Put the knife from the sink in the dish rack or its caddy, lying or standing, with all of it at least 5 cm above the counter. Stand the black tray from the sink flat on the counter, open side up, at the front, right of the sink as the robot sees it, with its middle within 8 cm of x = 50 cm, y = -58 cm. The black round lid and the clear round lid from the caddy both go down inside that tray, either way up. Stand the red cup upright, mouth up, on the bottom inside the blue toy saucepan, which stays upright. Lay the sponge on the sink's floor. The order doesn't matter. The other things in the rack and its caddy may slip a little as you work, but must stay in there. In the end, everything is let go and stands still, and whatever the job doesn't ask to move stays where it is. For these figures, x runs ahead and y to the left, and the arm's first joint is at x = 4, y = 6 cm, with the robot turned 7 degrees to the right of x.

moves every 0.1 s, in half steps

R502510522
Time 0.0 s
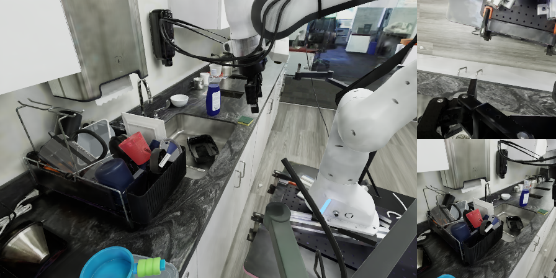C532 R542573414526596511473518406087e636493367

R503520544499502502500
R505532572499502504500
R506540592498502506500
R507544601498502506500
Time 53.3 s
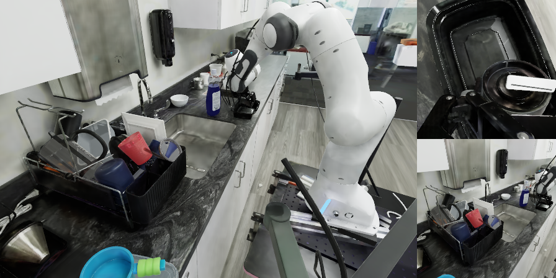C532 R558631559533588534575498434076e570517439

R489548511503494503490
R493542508503496503490
R493536508504496506490
R492532510504496506490
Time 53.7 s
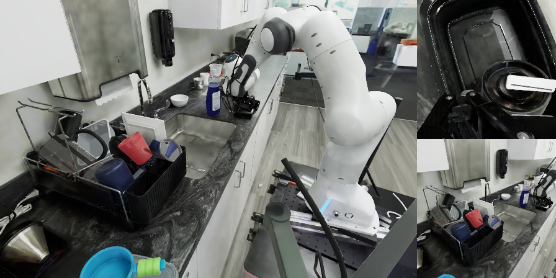C532 R558637558532588534576497435076e568520441

R493530508504498506490
R493528506504498506490
R493528506505498504490
R493526506505498504490
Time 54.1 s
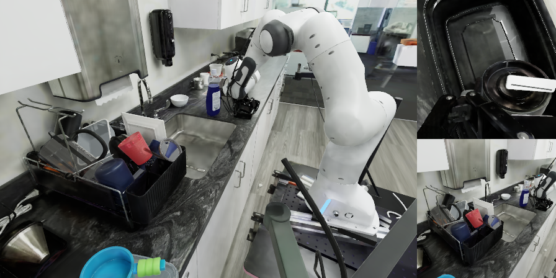C532 R558640558532588534576497435076e568521441

R493522506504498506490
R493516508504498506490
R493512508504498506490
R493508508504498506490
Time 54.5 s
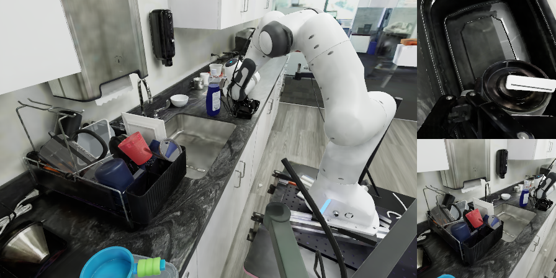C532 R558641558532588534576497435076e568522442

R493508508504498506490
R493508508504498506490
R496510505
R497508501
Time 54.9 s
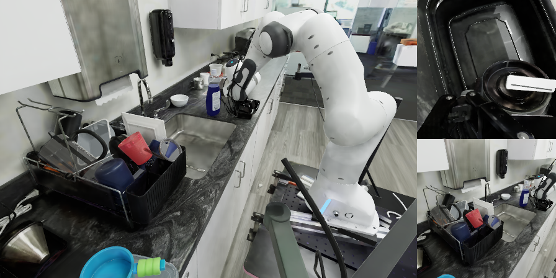C532 R557642560531588536577500436076e568522442

R497508497
R498508495
R498508493
R498508493
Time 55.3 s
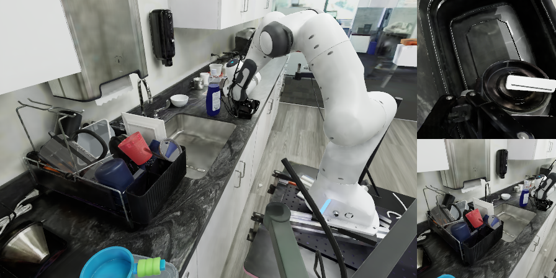C532 R557642560530588537577500436076e568522443

R498508493498500499514
R498508493498500499512
R498508493498500499512
R500504496500500500506
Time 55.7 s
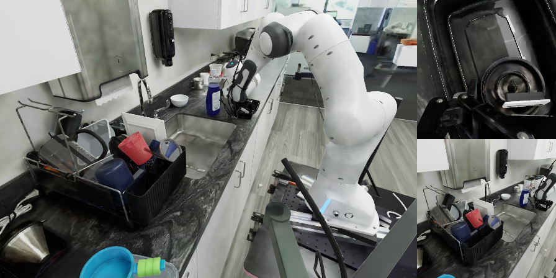C532 R557644559530588536577500436088e568522443

R502494501
R503488503
R503488503
R504488501
R504488501
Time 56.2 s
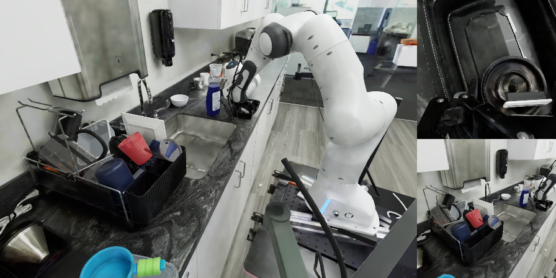C532 R557644559530588536577500436087e568523443

R504488501
R502492501
R499450497
R498408495
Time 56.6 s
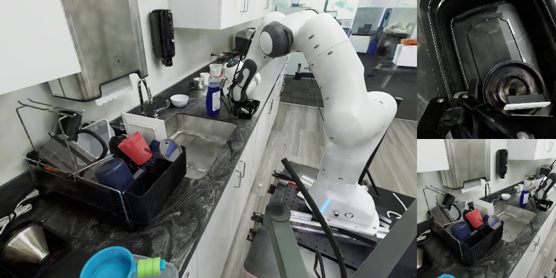C532 R557641560529588537577502436087e569521442

R486378465492498499460
R475366431485498499460
R458378390479496499461
R447394362476494502471
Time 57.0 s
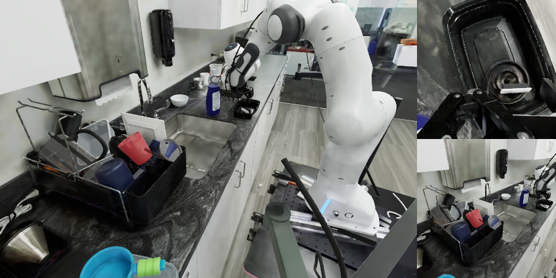C532 R553621555530589535577500436060e572511434

R442408348473494503481
R444414344471494502491
R445416345471494504500
R444416348471494504500
